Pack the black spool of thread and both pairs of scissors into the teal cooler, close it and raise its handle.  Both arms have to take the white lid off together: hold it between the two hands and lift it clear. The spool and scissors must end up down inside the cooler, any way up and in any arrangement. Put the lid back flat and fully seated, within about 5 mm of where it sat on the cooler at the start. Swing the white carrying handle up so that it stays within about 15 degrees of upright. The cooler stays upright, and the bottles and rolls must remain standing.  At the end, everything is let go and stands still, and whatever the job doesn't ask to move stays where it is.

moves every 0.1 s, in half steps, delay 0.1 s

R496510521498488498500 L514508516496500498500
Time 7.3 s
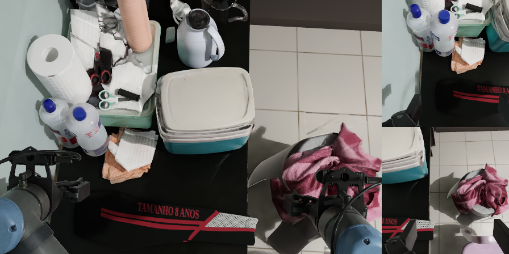C571 R565746299503587549600501493087 L433748307504589545600498495087

R491520539498476496500 L530518535494500497500
R482542583493452493500 L561536569487498493500
R477554610491436491500 L577546591483496490500
R473568632489422489500 L594554610478496488500
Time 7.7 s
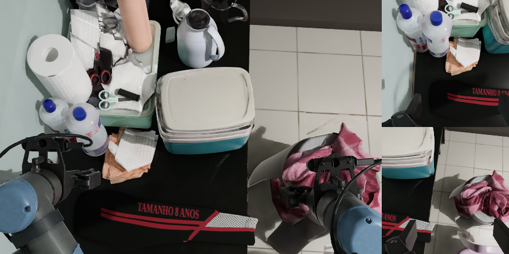C571 R563751308496589546599498513087 L440753315506591541600495496087

R473566632491422489500 L594554610478498488500
R471566632491422489500 L596556609480498488500
R473566632491422489500 L594556610480496488500
R473568632489420489500 L594556612478496488500
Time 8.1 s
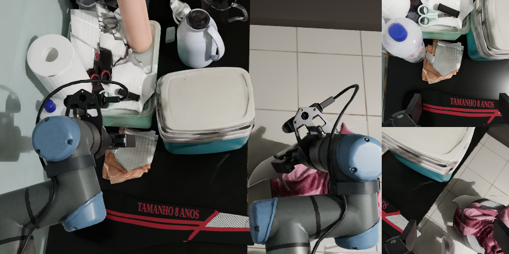C571 R559762330483592536584494554087 L455762333512595529599488498087

R473570630488420487500 L594556612478496488500
R473568630488422487500 L596558609478498488500
R473568630491422489500 L596558609478498488500
R473568630489422489500 L596556609478498488500
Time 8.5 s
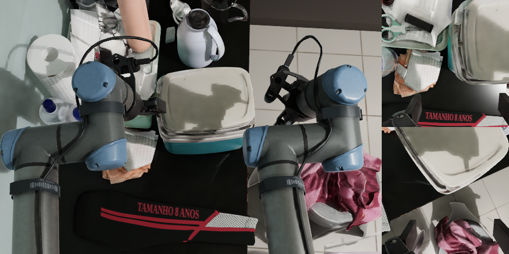C571 R553776357476596516541494591087 L475774356519597515598480503087

R473568628489422489500 L593556608478496488500
R480554601491440491500 L574544584485498492500
R484540572495456495500 L556532562489498493500
R492518533498480496500 L526516529494500497500
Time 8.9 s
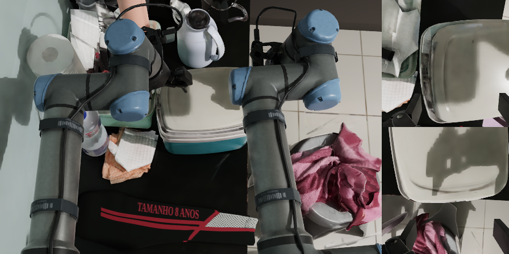C571 R549786378478598500497499600087 L490783373525597504596475508087

R496508515500490498500 L512508513
hold
hold
hold
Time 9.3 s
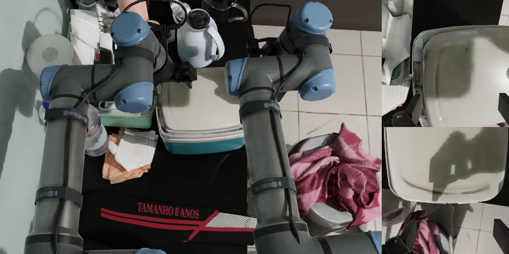C571 R548788381480598498491500600087 L492784376526596502596474508087

hold
R495510491500502500500 L502512498
R490520481500504500500 L502524496
R484540482 L503546492500502500500
R485554492 L505556489
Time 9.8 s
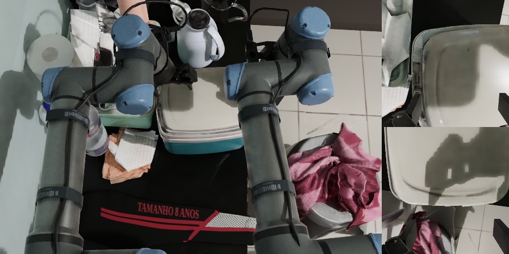C571 R547791379480598499492500600087 L492787376526596502596474508087

R488556497 L507556491
R492550499 L507548495
R490530499 L510530499
R488518499 L512518499
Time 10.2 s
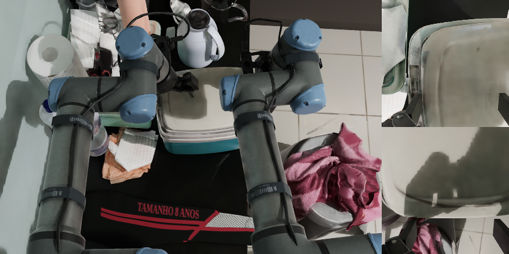C571 R545800378480598499492499600087 L494796375526596502596474507087

R488506499 L510506499
R492504499 L508504499
R494496499 L504498500
R494492499 L504494500
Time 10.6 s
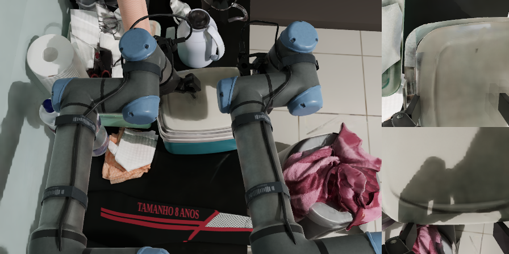C571 R544801378480598499493499600087 L495797375526597502596474508088

R494480499 L504482500
R494468501 L504472500
R494446501 L504448500
R494430501 L504430500
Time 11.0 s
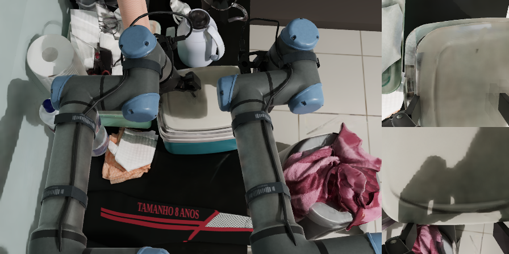C571 R544798378480598499493500600087 L495794375526597502596474508088

R494432501 L504430500
R494446499 L504444500
R494470499 L504468498
R494484499 L504484500
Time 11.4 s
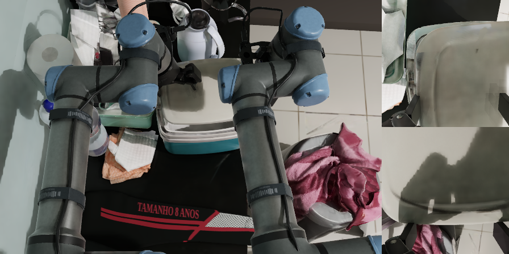C571 R544787378480598499493500600087 L495784375526597502596474508088

R494496501 L504496498
R494496501 L504496500
R494496501 L504496500
R494498499 L504498500
R494498499 L504498498
R494498499 L504498500
R494498501 L504498500
R494498501 L504498500
R494498501 L504498500
R494498499 L504498500
R494498499 L504498500
R494498481 L504498479
R492498463 L501498462
R489498423 L498496420
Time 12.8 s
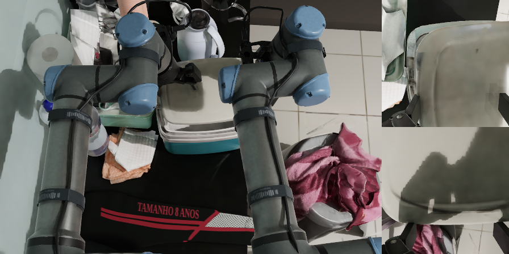C571 R544786376480598499493500600087 L495783373526597502596474508088

R488498397 L496496396
R485496375 L495496374
R485496373 L495496374
R485496371 L495496370
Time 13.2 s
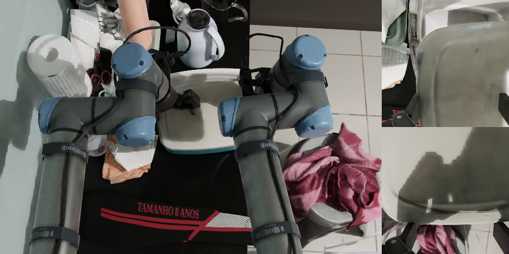C571 R543786357480598499493500600087 L493783354526597502596474508088

R485496371 L495496370
R485498373 L495500372
R485502373 L495504372
R486528385 L496528384
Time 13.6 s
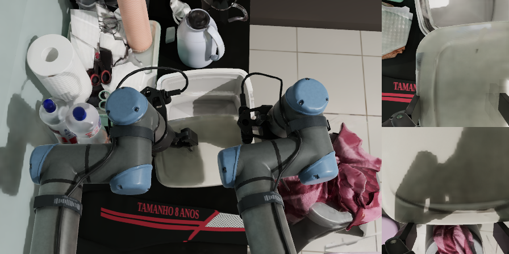C571 R541786334480598499493500600087 L492783330526597502596474508088

R487550395 L497550394
R490582433 L500584432
R491598461 L501598460
R493610491 L503612490
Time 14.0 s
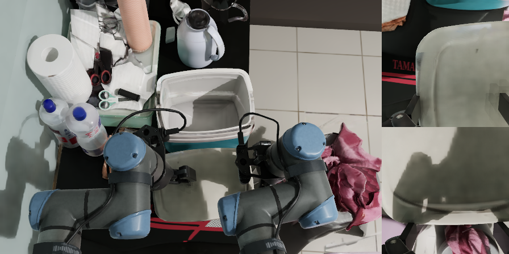C571 R540797317480598499493499600087 L491793314526597502596474508088

R494612497 L504612498
R495612505 L504614503
R495614505 L504612503
R495612505 L504610503
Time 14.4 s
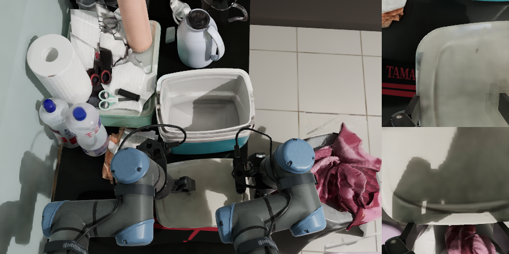C571 R540818317480598499493499600087 L490814313525597502596474508088

R494610503 L504610503
R494592503 L506592501
R494574503 L506576501
R494548501 L506548501
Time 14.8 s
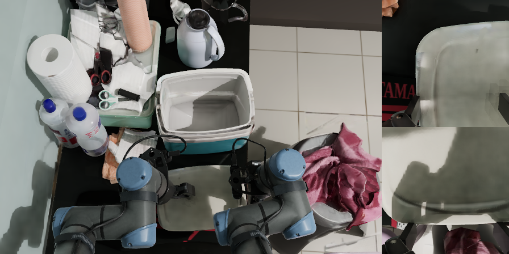C571 R540837317480598499493499600087 L490833314525597502596475508088

R494536501 L506536499
R494526499 L506524499
R494526499 L506524499
R494518499 L506518497
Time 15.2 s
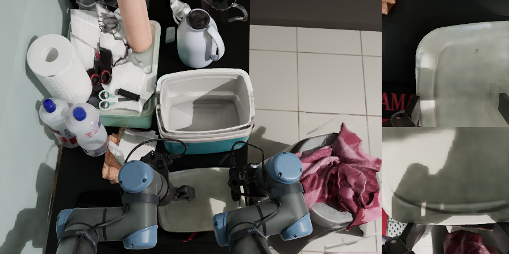C571 R540843318480598499493499600087 L490840315525597502596475508088

R494514499 L506512497
R498506500 L504506498
R502502500 L500504498
R504500500 L496502497
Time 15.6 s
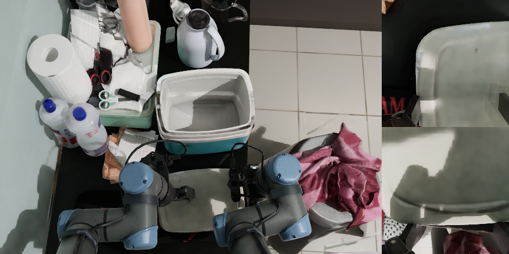C571 R540846318480598499493499600087 L490842315526597503596474507088

R508500501 L491502495
R506500501 L492502497
R504500502 L496500498
hold
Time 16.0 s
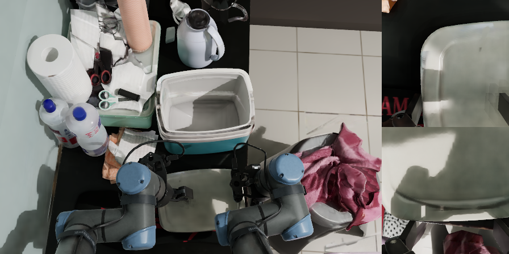C571 R541846318480598499492499600087 L489842314526597502596474507087

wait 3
R502486500 L496480498
R504472500 L492460499
R506442501 L481412508502502500500
R508424503 L474380517502504502500
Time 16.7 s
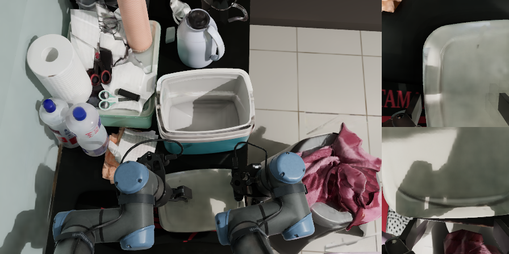C571 R542842317480598499492500600087 L488837314526596502596474507087

R508428503 L467366540504528503500
R506448501 L466376556505552507500
R504476500 L464384573507568509500
R502488500 L463384577507568509500
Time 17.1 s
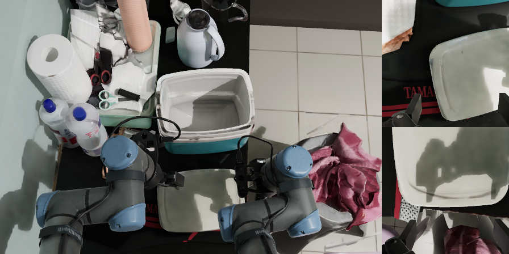C571 R543831318480598499492500600087 L482814321524597499596476486087

L464388583507570509500
L464388587507572509500
L468400590507580511500
L473410594508584513500
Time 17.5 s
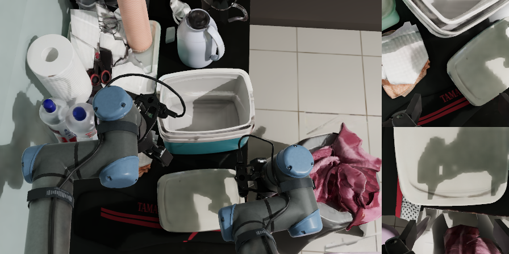C571 R543831318480598499492500600087 L476793336516599494581483444087

L481436593508590513484
L487452590510592513484
L494476585509594511470
L498488583510592513484
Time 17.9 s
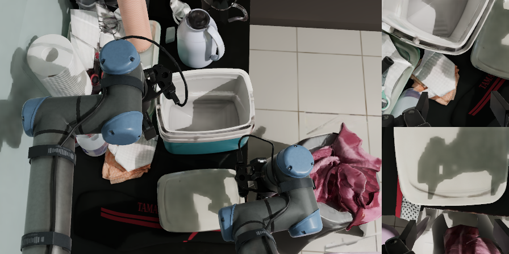C571 R543831318480598499492500600087 L472782353504600494538493408072

L499502579508590513473
L499506575508592513485
L491512574507578511479
L484516572507564509490
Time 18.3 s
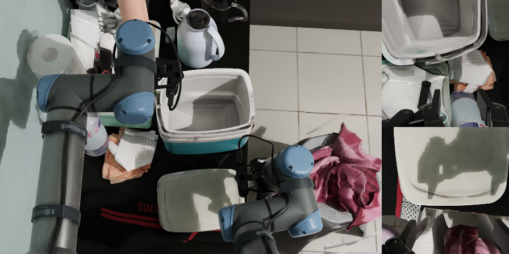C571 R543831318480598499492500600087 L472781367495600500482499402044

L462528569504534503492
L445536565500514502500
L445534547
L462526533
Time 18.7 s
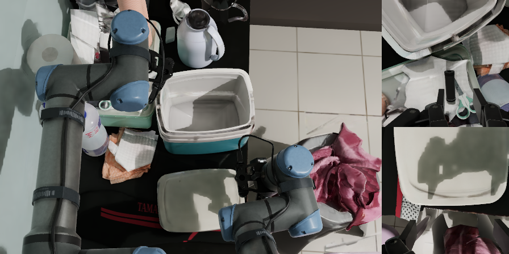C571 R543831318480598499492500600087 L465786379492600503461500408036

L480512515
L491506509
hold
hold
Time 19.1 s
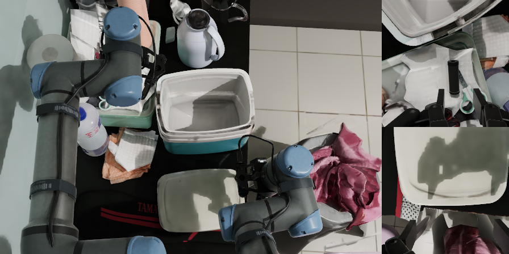C571 R543831318480598499492500600087 L461789382492600503461500408036

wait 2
L500512500
L500524500500498500500
L500548502500496500500
L498564502500494500500
L498566502
L498556500
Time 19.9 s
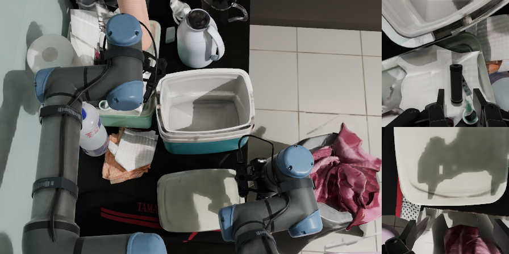C571 R543831318480598499492500600087 L461797383492600503463500407036

L498544500
L498538500
L498526500
L500520500
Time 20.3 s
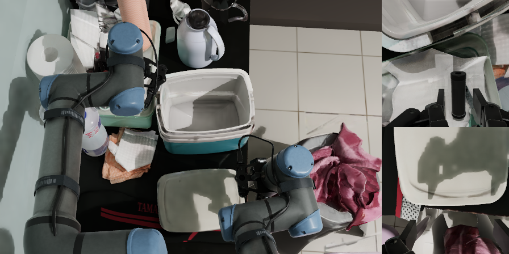C571 R543831318480598499492500600087 L461805383492600503464500407036

L500510498500498500464
L500506498500498500464
L500502498500498500465
L500500498500500500480
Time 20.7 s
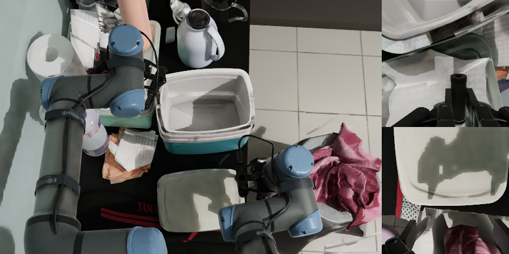C571 R543831318480598499492500600087 L461806383492600503465500406019

L500500498500500500481
L500500500500500500481
L500488500500500500481
L502476500
L502448500
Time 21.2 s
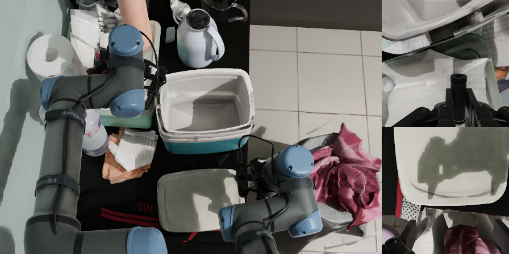C571 R543831318480598499492500600087 L461806383492600503465500407018

L504426500
L504426500
L506440499
L504468500
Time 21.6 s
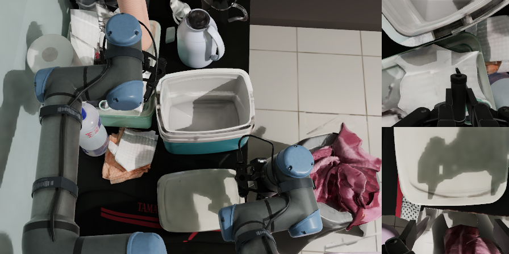C571 R543831318480598499492500600087 L461795382492600503465500406018

L504484500
L502496500
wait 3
L515486492
L530474484
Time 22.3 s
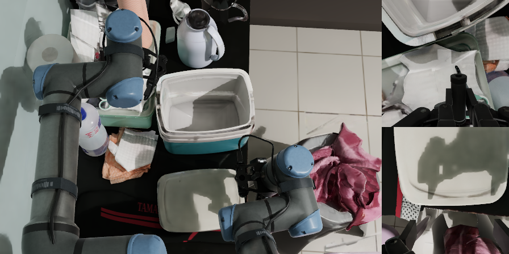C571 R543831318480598499492500600087 L461792382492600503465500406018

L571452469
L598438462
L627446465500466502490
L632464476500434502490
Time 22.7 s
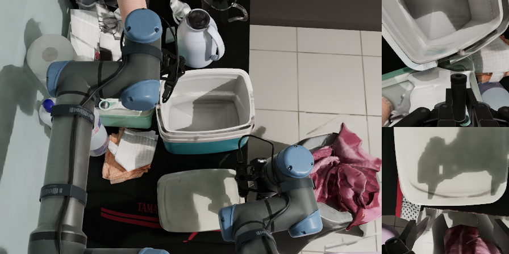C571 R543831318480598499492500600087 L475783377492600503466500406018

L617524488500428502490
L596570493500444502490
L552616496500472502490
L526630499498488500490
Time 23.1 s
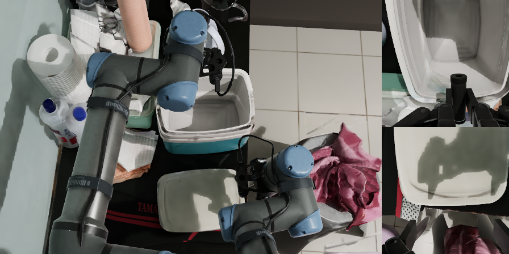C571 R543831318480598499492500600087 L495787374490599500504501400018

L502642500
L502640500
L498640498
L500638498
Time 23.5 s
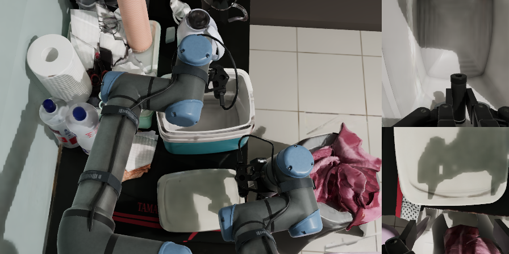C571 R543831318480598499492500600087 L497811374490599500507500400018

L500620498
L500604498
L498578498
L498566498
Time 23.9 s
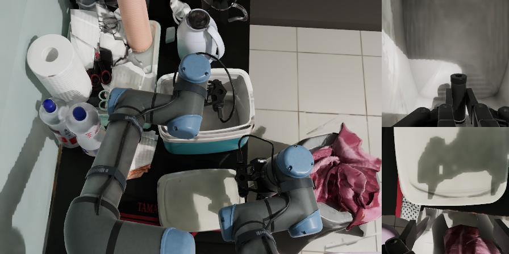C571 R543831318480598499492500600087 L497831375490599500507500400018

L500544498
L500536498
L500520496500500500514
L498512496500500500513
